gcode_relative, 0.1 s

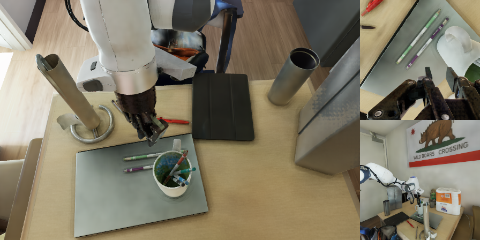R 803 -82 181, 25 2 -97, 70 69 20, 29. Camera 1013 -17 667, -45 2 -89, 6 100 -1

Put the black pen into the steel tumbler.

G91 G1 X-13.5 Y-1.9 Z-5.6 A2.6 B0.5 C-3.1 S29.6
